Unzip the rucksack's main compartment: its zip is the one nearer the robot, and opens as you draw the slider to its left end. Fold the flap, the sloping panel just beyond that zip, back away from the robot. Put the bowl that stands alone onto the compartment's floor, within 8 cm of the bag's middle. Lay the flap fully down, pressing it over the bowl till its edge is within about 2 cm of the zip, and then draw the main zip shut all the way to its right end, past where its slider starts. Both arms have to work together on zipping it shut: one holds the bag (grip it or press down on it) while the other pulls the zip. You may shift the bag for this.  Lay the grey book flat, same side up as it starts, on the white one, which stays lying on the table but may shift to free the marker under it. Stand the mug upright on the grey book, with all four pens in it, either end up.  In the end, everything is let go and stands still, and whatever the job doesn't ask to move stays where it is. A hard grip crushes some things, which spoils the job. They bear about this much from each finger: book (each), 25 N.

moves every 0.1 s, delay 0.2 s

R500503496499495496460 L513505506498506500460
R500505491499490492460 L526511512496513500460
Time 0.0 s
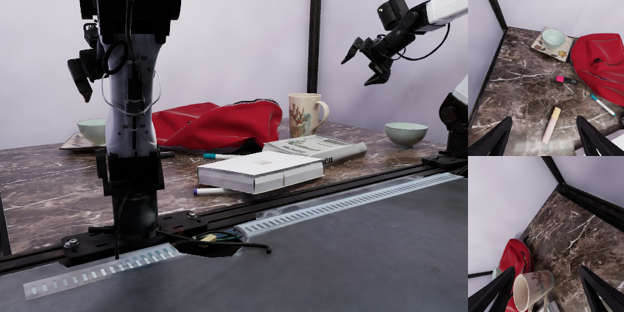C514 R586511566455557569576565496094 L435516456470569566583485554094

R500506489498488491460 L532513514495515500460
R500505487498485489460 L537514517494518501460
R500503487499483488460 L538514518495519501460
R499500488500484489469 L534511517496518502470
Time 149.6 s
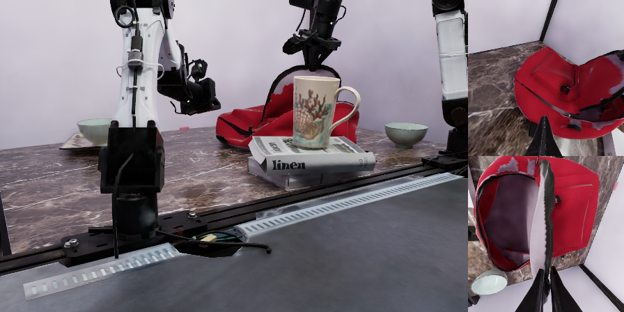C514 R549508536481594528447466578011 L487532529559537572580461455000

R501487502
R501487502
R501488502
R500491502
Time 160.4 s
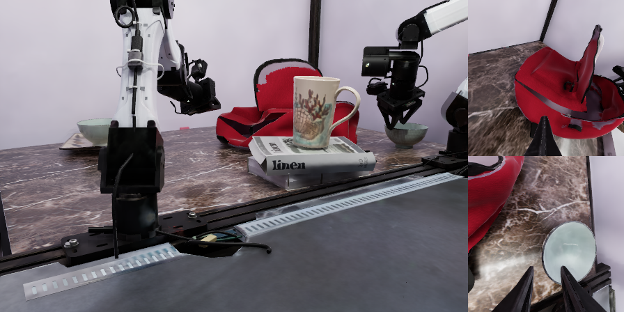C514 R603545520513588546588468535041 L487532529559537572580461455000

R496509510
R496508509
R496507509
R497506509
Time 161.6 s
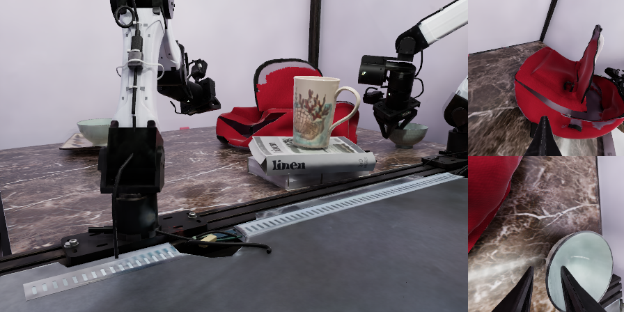C514 R602550524512588547588469536041 L487532529559537572580461455000

R499499502
hold
hold
R500499500500500501460
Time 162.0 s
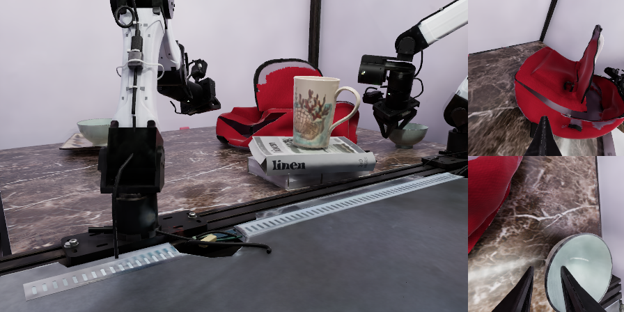C514 R602550524512588547588469536041 L487532529559537572580461455000

R500499500500500501460
R500499500500500501478
R500499501501500500495
R500498502501500500495
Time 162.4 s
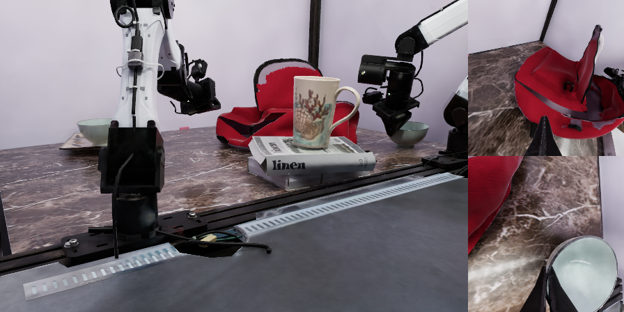C514 R602551524511588546588470537006 L487532529559537572580461455000

R500498502501500500495
R500498502
R500498501
R500498501
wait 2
R501478501
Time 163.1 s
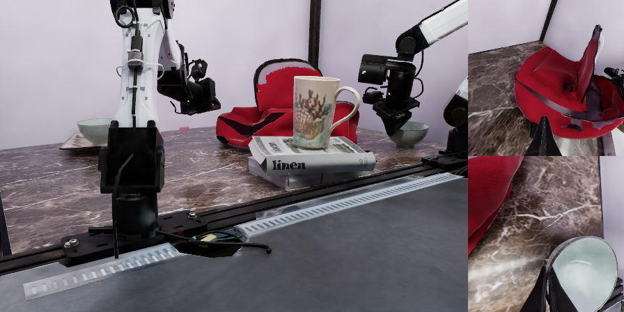C514 R602549524510588546588471537006 L487532529559537572580461455000

R501458500
R499439500
R499431499
R494435496499498496495
R489440493498496494495
R473448492498494494495
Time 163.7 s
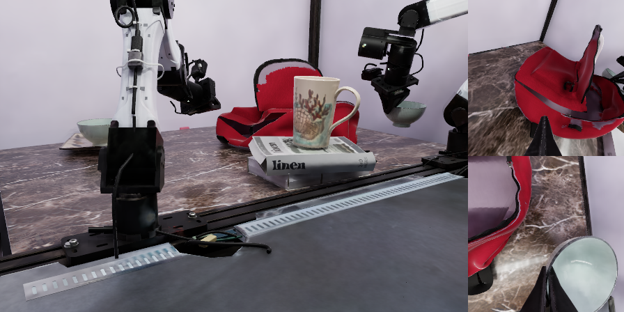C514 R599530525505588548590475536006 L487532529559537572580461455000

R461455493498493495495
R458466494498494496495
R460475495498495497495
R463480496499495498495
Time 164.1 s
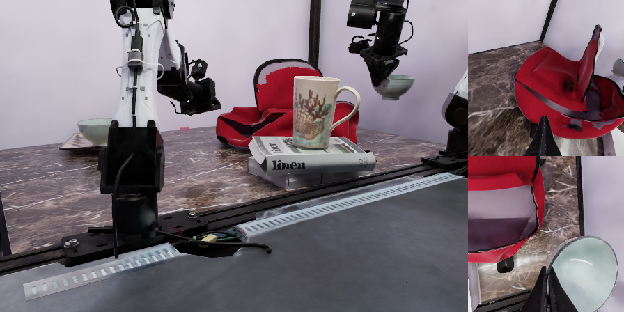C514 R586515524503588547585473545006 L487532529559537572580461455000

R476487495499497499495
R472491496499496499495
R468494496498496500495
R456494497498494500495
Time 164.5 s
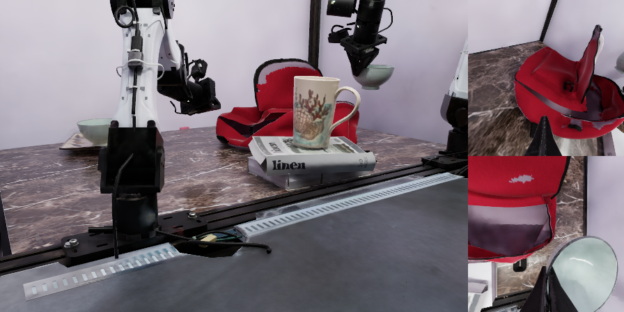C514 R575510525502588547583472549006 L487532529559537572580461455000

R465496496498495501495
R464500495498494501495
R462502495498493501495
R454503496498493502495
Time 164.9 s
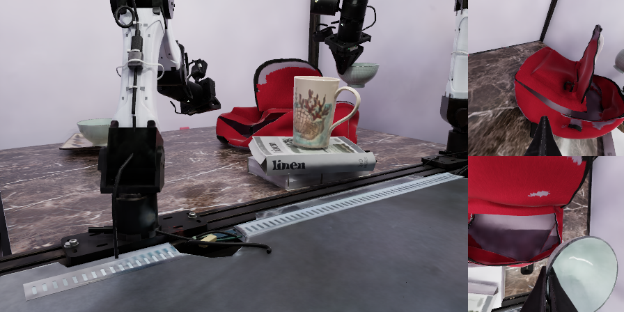C514 R566510525502588547581472551006 L487532529559537572580461455000

R459504495498493502495
R464504495498494503495
R469501494498494503495
R469499495498495504495
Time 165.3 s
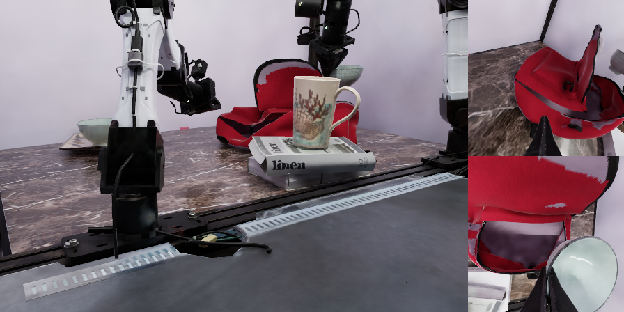C514 R555512526500589546578471555006 L487532529559537572580461455000

R471500494498495503495
R474501494498495503495
R478500493498495503495
R479500493499496503495
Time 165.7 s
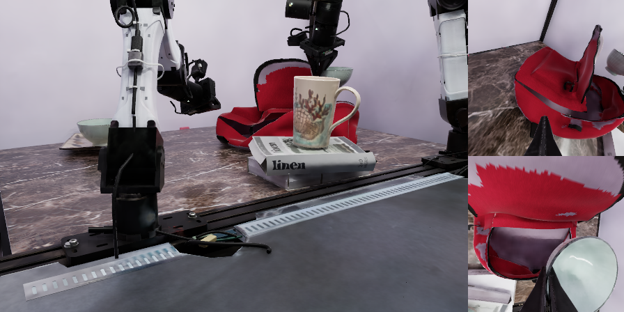C514 R550512526499589546577472557006 L487532529559537572580461455000

R480499493499496503495
R479500493499496503495
R480500494499496503495
R483499494499497503495
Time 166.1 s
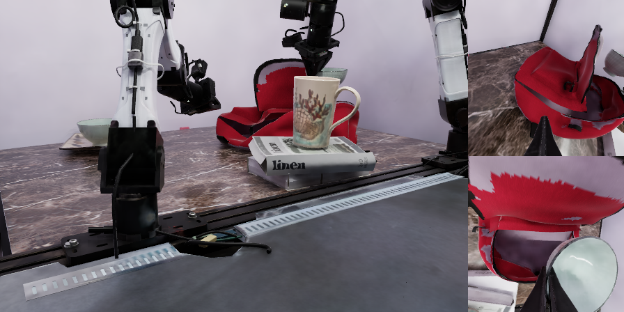C514 R547513526497589546576472558006 L487532529559537572580461455000

R486498494498497503495
R488498493498497503495
R489498493498497503495
R490498493499498503495
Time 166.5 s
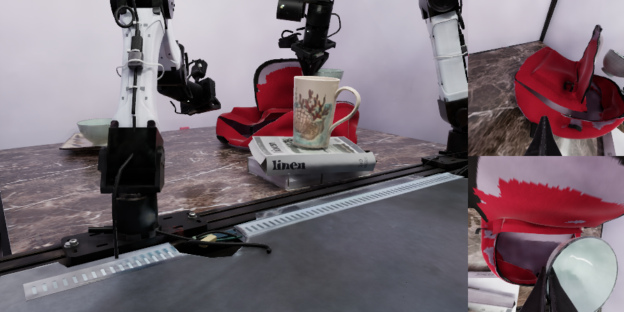C514 R545513527497589545576472559006 L487532529559537572580461455000

R490498493499498503495
R490498494499498502495
R493499496
R496500499
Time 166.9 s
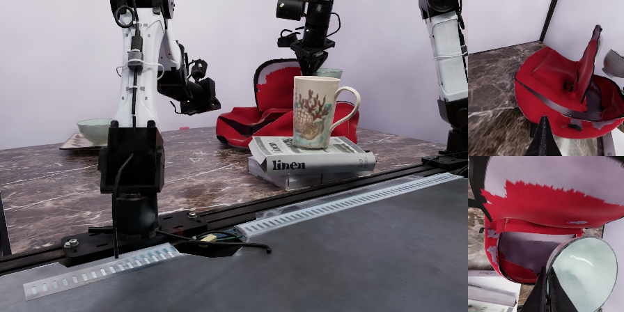C514 R544513525495589545575474561006 L487532529559537572580461455000

hold
hold
hold
R495511500499500503495
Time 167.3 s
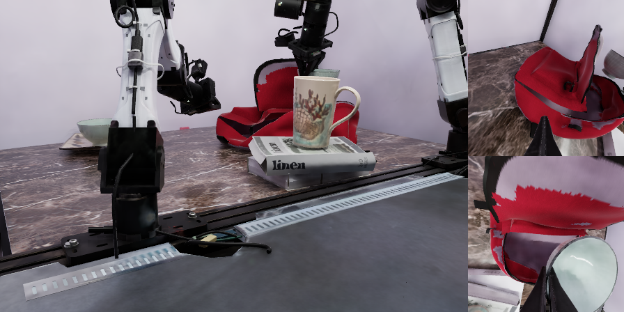C514 R542513525494589544575475561006 L487532529559537572580461455000

R488521499499500507495
R490533498498500507495
R496537497497500505495
R500533497497500505495
R503529497497500505495
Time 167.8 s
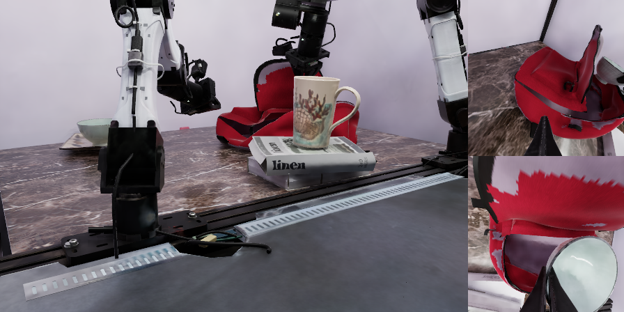C514 R541523524493590542575477562006 L487532529559537572580461455000

R506526496496500503495
R509524496494500500495
R507519497492499499495
R507520498491499498495
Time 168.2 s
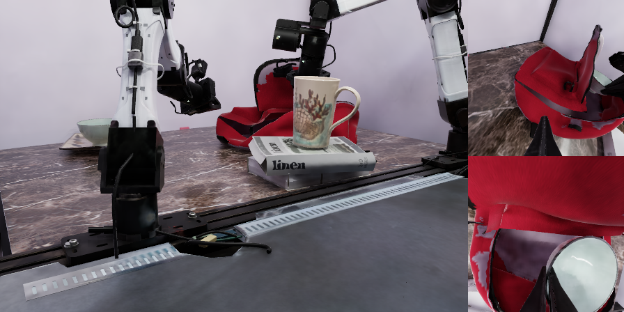C514 R542534522494592538574479564006 L487532529559537572580461455000

R504522499490496497495
R502527501490493497495
R499527504491486498495
R497525506493480501495
